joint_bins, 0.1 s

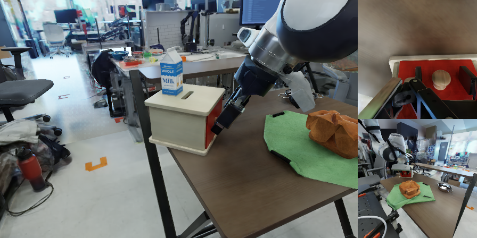R joints -7 45 23 -119 1 186 -39, 628 220 49, 34 33 -88, -70 72 0, 55. Camera 261 454 284, 84 -30 -46, -35 -94 -2

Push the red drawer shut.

128 128 128 128 128 128 128 159
